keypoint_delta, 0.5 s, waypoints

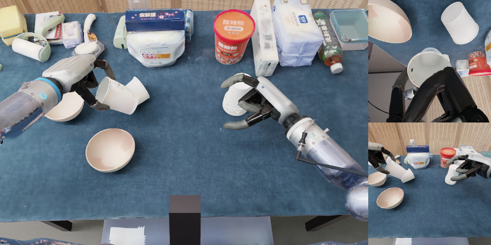R 92 537 343, -100 0 1, 1 0 100, 88, tips -33 69 139, -34 150 136, -35 79 81, -47 80 67, -56 85 47. L -177 545 385, 75 66 -3, 7 -3 100, 63, tips 27 83 129, 41 141 136, 33 87 75, 49 84 63, 61 85 46. Camera 701, -1 87 49, 100 1 0

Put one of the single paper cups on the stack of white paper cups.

R500500499500500505500500496 L587550464550385493561381520t500499500
